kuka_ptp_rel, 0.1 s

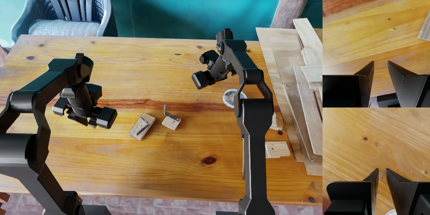R joints 3 147 129 -54 -8 -26, 562 -176 14, 29 16 -94, 50 -87 1, 14. L joints 1 97 69 -62 0 16, 295 237 81, 0 0 -100, -26 -97 0, 25. Camera -115 -11 739, 60 3 -80, 5 -100 0

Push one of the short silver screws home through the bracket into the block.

R: PTP_REL {A1 -0.06, A2 0.16, A3 0.38, A4 -0.27, A5 -0.09, A6 -0.07}
R: GRIP(1.7)
L: GRIP(25.7)
